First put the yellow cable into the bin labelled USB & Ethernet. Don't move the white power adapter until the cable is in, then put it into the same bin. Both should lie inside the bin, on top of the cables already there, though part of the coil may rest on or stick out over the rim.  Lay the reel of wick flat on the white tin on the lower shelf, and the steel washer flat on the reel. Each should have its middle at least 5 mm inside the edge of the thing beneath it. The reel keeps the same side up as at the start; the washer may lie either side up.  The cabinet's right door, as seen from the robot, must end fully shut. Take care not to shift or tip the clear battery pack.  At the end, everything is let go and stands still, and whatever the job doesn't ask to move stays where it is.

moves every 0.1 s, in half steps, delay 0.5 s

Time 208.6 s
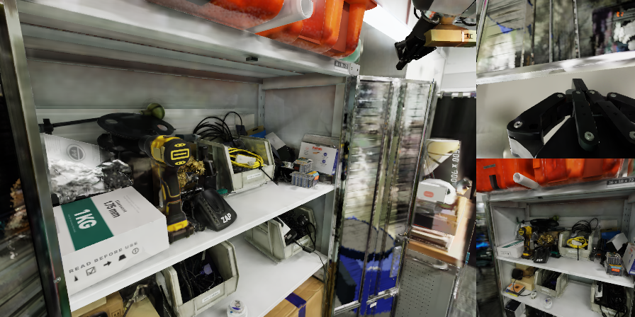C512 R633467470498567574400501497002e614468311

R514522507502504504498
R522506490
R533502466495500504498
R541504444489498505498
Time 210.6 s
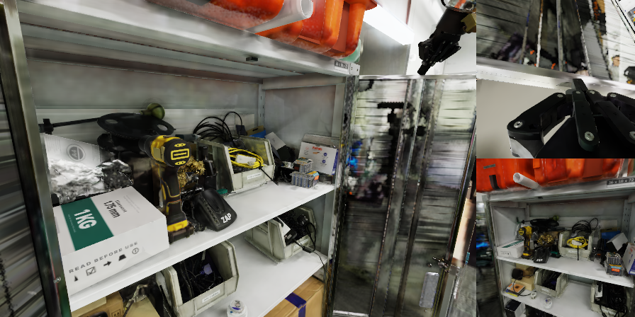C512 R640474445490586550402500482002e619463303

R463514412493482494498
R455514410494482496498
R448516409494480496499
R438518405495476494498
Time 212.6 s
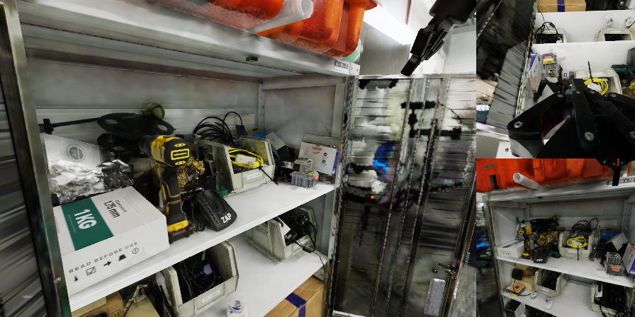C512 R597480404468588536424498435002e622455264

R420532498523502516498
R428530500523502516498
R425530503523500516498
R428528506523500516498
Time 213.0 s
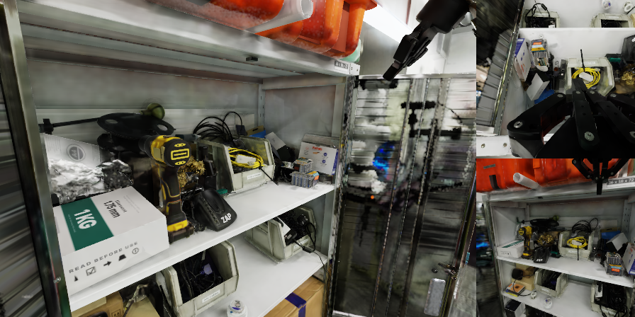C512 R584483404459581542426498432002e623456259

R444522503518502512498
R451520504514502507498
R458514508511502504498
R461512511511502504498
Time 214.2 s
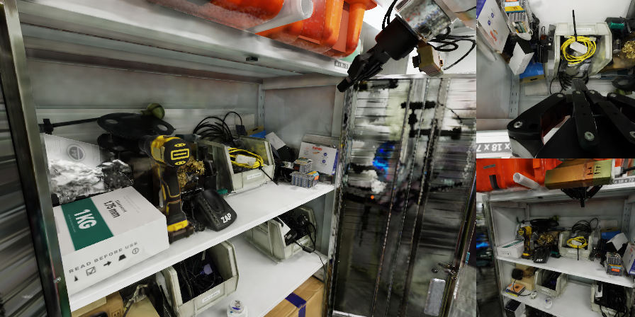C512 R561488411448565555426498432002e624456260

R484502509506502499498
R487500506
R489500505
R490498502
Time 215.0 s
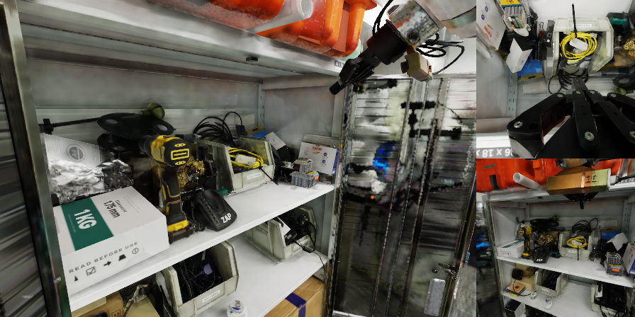C512 R558489413447564556426498432002e623455263

R503506497
R502504495
R502504495
R502502495
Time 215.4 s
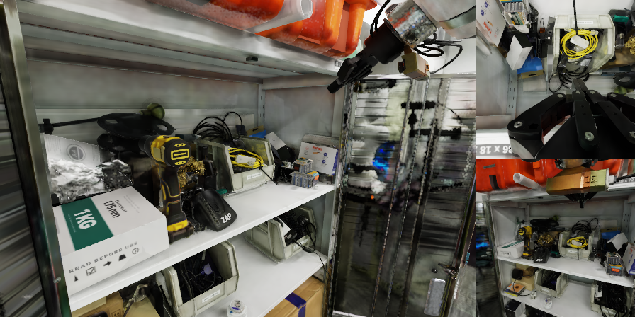C512 R557489414447562558426500433002e622455263

R502500495
R502498495
R502498495
R502498495
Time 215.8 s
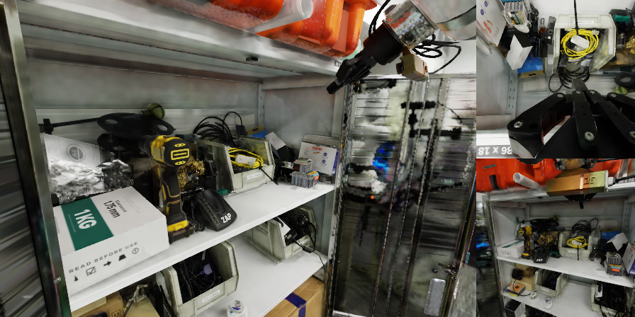C512 R556489414448562558426500433002e622455263

R502498495
hold
hold
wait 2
R495502504
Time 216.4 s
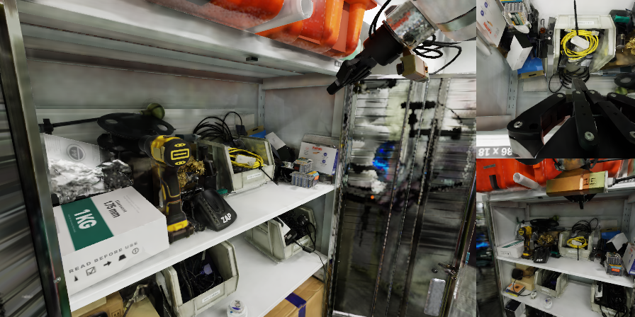C512 R557489413448562558426500433002e622455263

R491502509
R491502509
R490502513501500502498
R489502516
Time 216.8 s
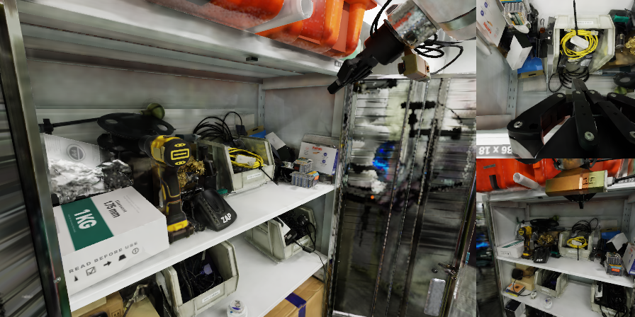C512 R557489413447562558426500433002e623455262

R487502521
R486502522
R488502523
R492500521
R494498520
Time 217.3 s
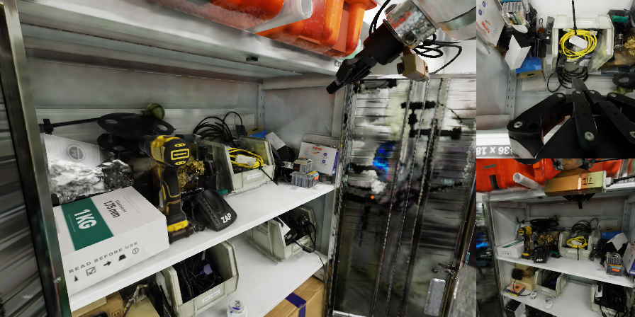C512 R556489413447562558426500432002e623455263

R496496520
R496496520
R495496518
R494496516
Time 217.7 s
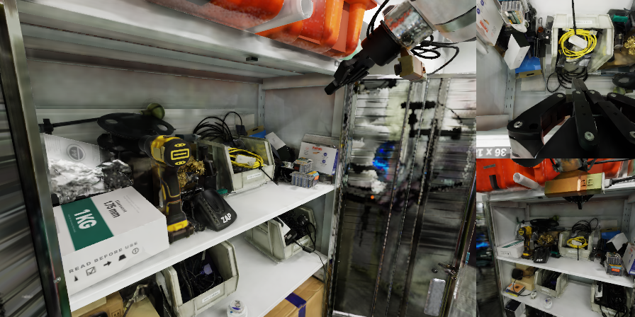C512 R555490413447562558426500432002e622455263

R496496511
R498496505
hold
hold
hold
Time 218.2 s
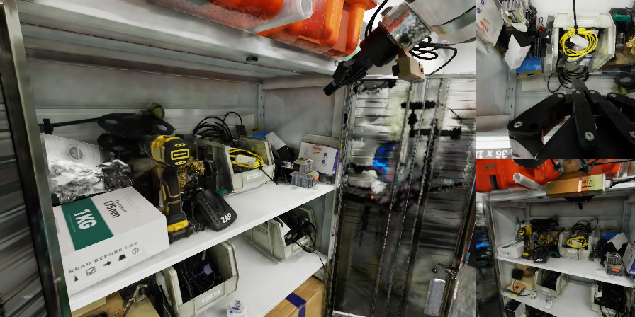C512 R554490415447562558426500433002e622455264

R500502496
R500502496
R500502496
R501502497
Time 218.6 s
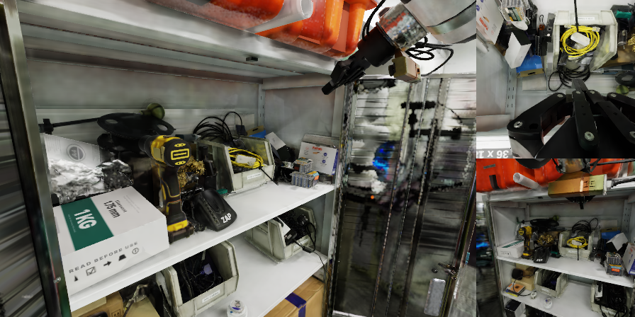C512 R554489416447562558426500433002e621455266

R501502497
R501502497
R501502497
R499502498
R496502502
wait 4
R497502503
R496502506
R496500506
R496498506
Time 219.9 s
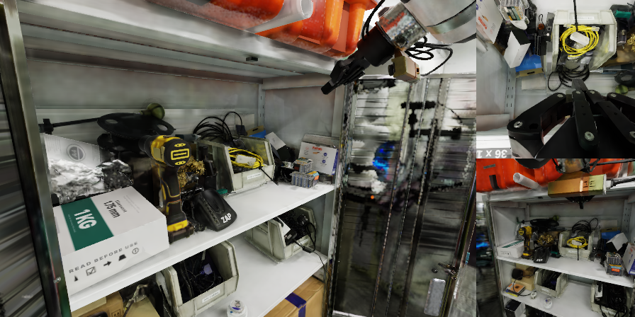C512 R553489416447562558426500433002e621455266

R498496505
R498494505
R498494505
R498496505
R497498503
R499498503
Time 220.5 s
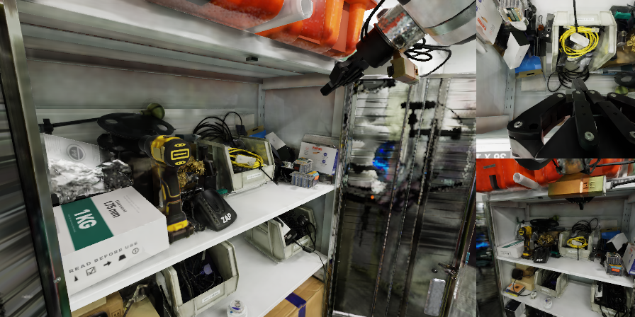C512 R553490416447562558426500432002e621455266

hold
hold
hold
hold
hold
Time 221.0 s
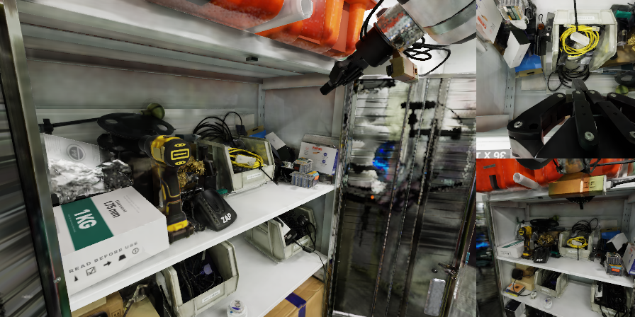C512 R553489416447562558426500432002e621455266

R528488503497506499498
R554476509496512495498
R580466512493518494498
R572472505492516493498
R578472502490516493498
R581472501490518492498
R593468502488520492498
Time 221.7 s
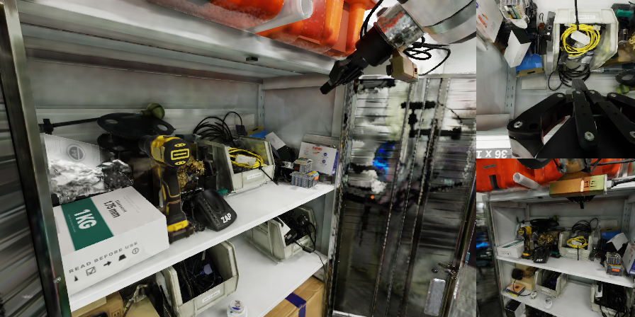C512 R555488418447561559425500434002e621455267

R576476499490516492498
R579478500490516493498
R583480504490516493498
R594480508488518492498
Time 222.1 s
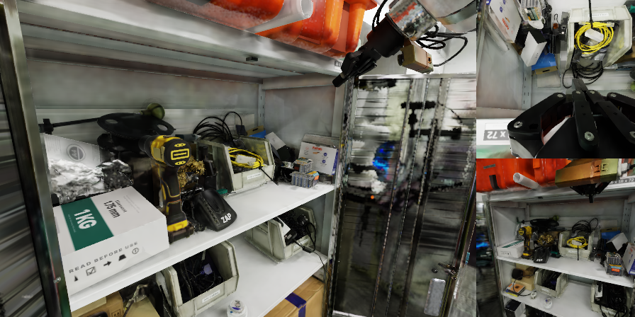C512 R564483420453563562421500439002e621455266

R579484506490516493498
R579486511490516493498
R584488515489518494498
R593490522488520492498
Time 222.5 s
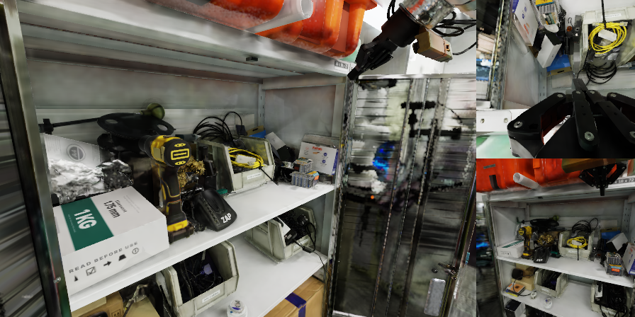C512 R576478423459566563416499446002e621455266

R579492519490516492498
R580492521490516492498
R584490521490518493498
R597486525489520494498
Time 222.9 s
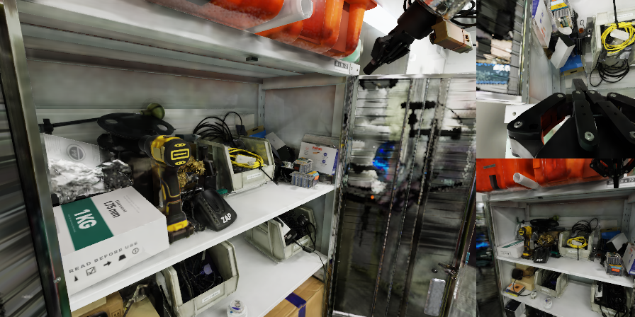C512 R587475424463568564412498452002e621455266

R581490519490518493498
R583488520489518494498
R584488521488518492498
R596486523488520492498
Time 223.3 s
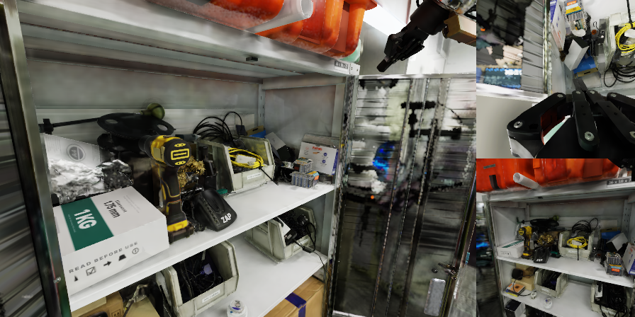C512 R597473427468569564410498457002e621455268

R581490519490518493498
R584490521490518493498
R589488522489520494498
R598486524488522492498
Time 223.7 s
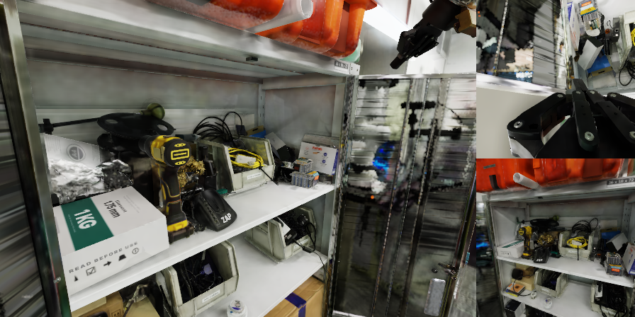C512 R609470431473571565407498464002e621455273

R583488518489518494498
R579492530489516494498
R579494544487516495498
R579494554487516495498
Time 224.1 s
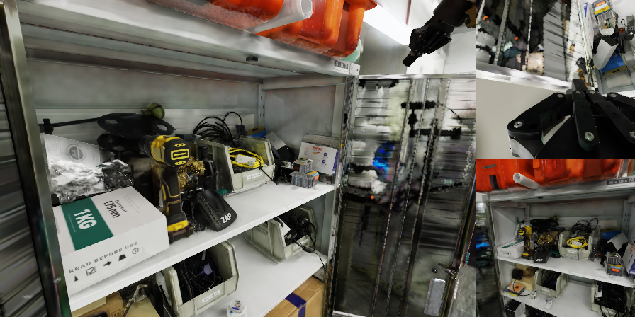C512 R619468434478573565405498469002e620456277

R569500572485514496498
R556508587485510496498
R544512583488508497498
R535536568487510495498
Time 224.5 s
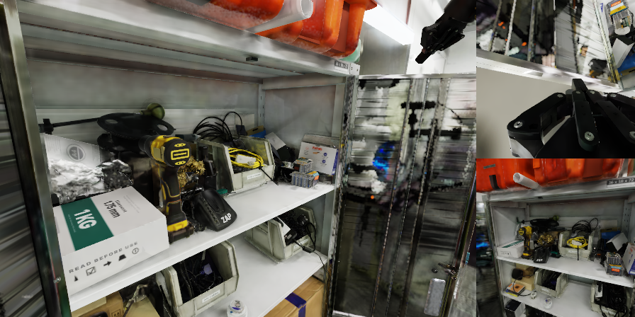C512 R630466437483575564403499476002e620457283

R530558548487512495498
R523562518488512497498
R519558494488512499498
R519534474490510498498
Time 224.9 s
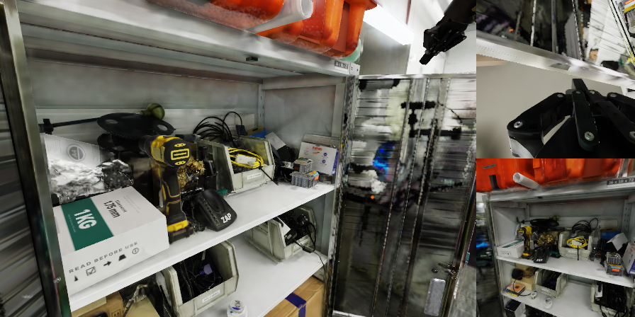C512 R638466445487579560402499481002e618461297

R519520459490508498498
R514516443488504499498
R512514429485500500498
R508516411480496500498
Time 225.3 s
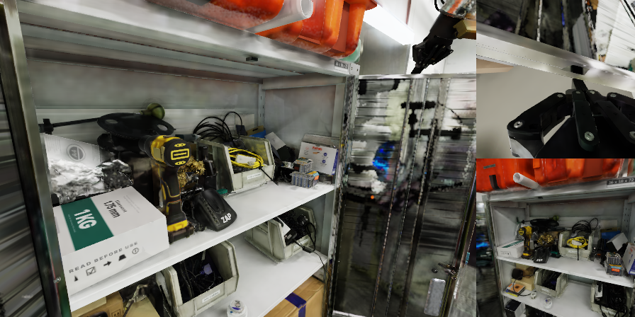C512 R639474454490582556402500483002e617466308

R503518394477492497498
R493520376472488497498
R484524362470486496498
R486524381472488497498
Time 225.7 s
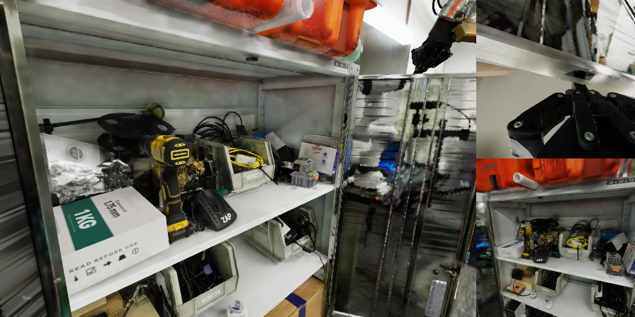C512 R640476453492583555401501484002e617465307

R476526377475484498498
R469526376479480498498
R467526383484478498498
R455524380486476498498
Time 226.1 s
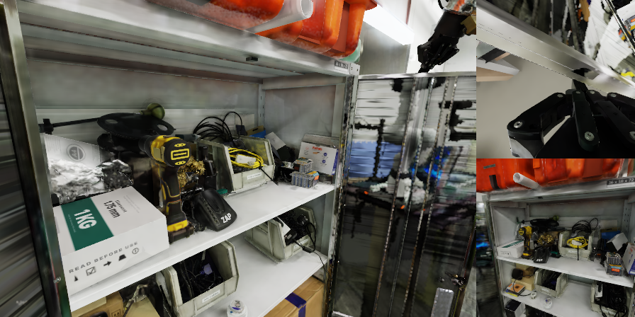C512 R639475446491586550402502480002e617463303

R445524378486474498498
R435524376486474498498
R425524376487472499498
R419524378488470499498
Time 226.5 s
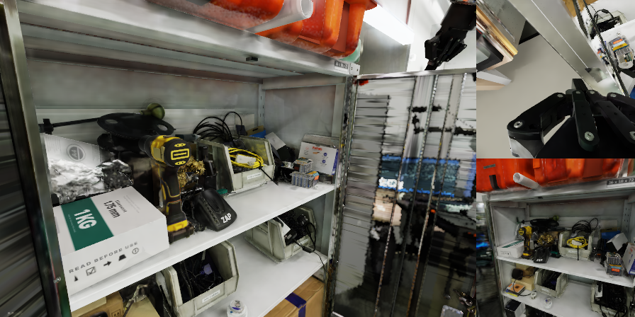C512 R634476433489590542404501471002e618460295

R416524380488468499498
R438524401490478498499
R436526410496478502499
R430526417502476504498
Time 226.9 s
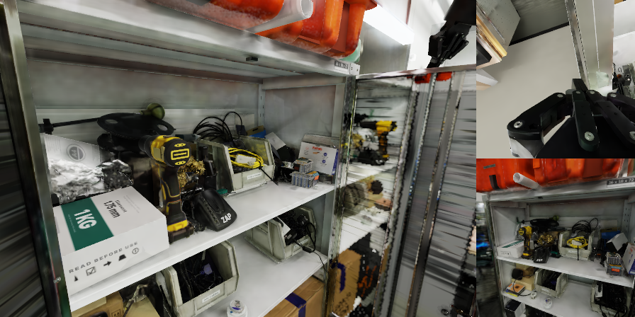C512 R628476424485591539408502462002e619457287

R428528423506474504498
R417530432512478508499
R408532441516480511499
R398534445517482514498
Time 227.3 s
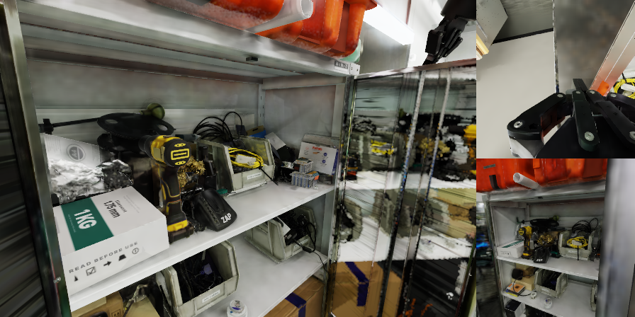C512 R615477413479592534414500449002e620456277

R419530451512486512498
R415532457513490514499
R411532468516492517498
R405534475519494518498
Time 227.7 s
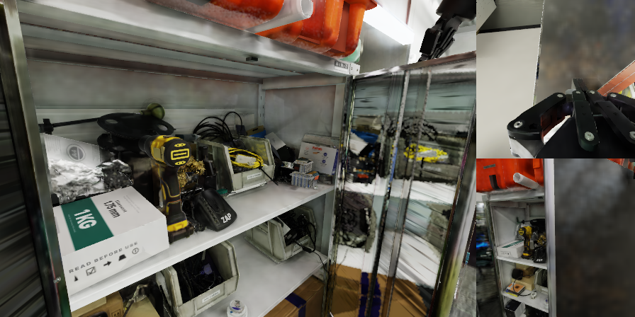C512 R605479407474590535421501439002e622455269

R422532473515494515498
R416534479516496517499
R411532487519496518498
R406534496522498521499
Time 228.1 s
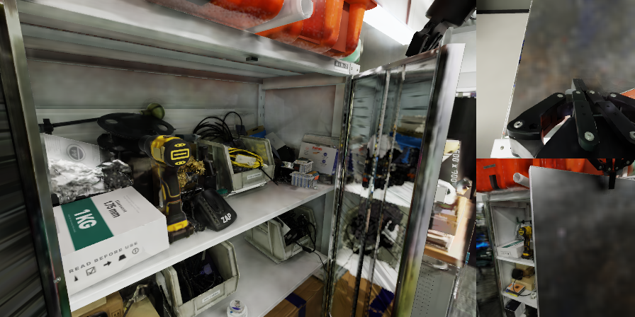C512 R595481404467586539424500435002e624456262

R402536502522498521499e504504479
R406536505522498519499e500502489
R428530500515498513499
R443524504510498508498
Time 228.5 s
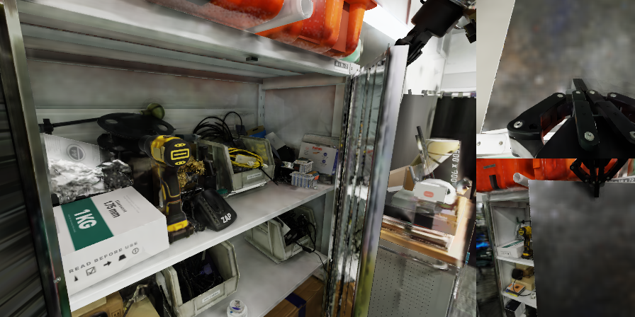C512 R583484405459579545425500433002e626456258

R458514508509500505498
R468510512508502503498
R471510513506502504498
R474510511
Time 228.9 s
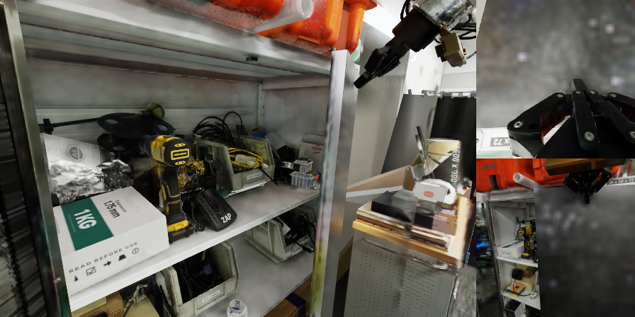C512 R568487408450568553426499433002e626456258

R478510510505500502498
R482506508
R484504509
R484502509
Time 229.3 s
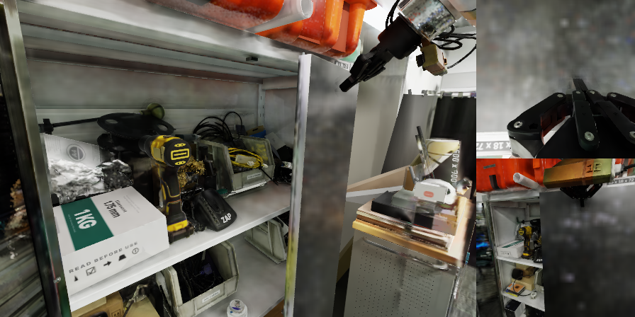C512 R563488410448566555426499433002e625456259

R483500512504500500498
R483500512
R487500510
R490500507
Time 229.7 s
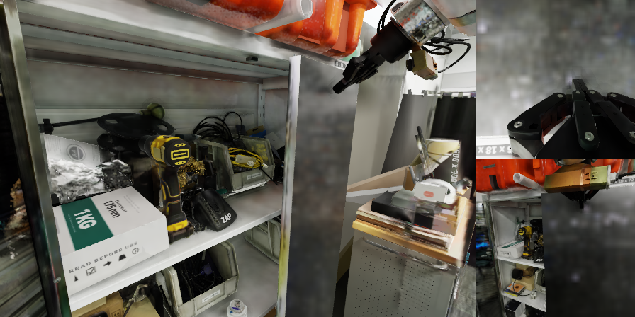C512 R559489411448564556426499433002e624456262

R492498506
R495498504
R496498502
hold
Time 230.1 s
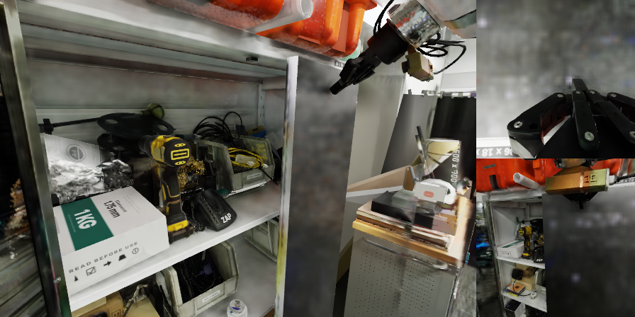C512 R558489412447563557426499433002e624456262

hold
hold
hold
R504502500
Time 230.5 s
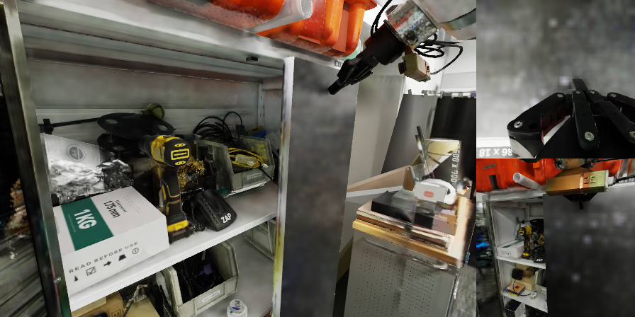C512 R557489413447563557426499432002e623455263

R504502500
R504502500
hold
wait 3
R495502502
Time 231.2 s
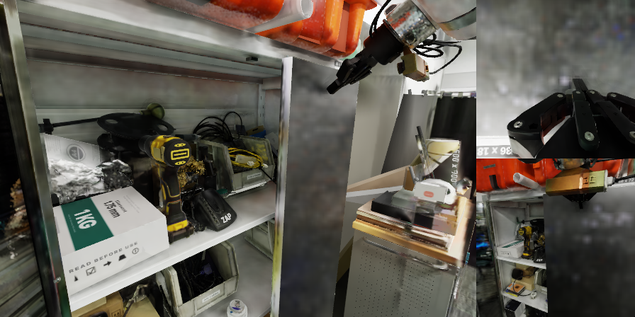C512 R556489413447563557426500432002e623455263

R490502507501500502498
R490500507
R489500509
R488498512
R486498513
R484496514
